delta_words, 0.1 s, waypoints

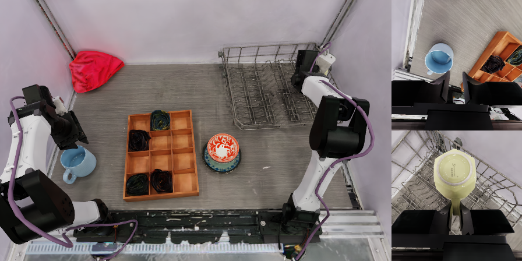R 431 738 625, 58 59 56, 67 4 -74, 13. L -408 706 361, -9 94 33, 86 -10 50, 30. Camera 855, -1 87 50, 100 2 0

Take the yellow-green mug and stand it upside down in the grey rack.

R right 10 down 10 near 3 tipnear 1 cw 1 tipright 2 close 13 L left 11 down 16 near 5 tipnear 1 ccw 1 tipleft 1
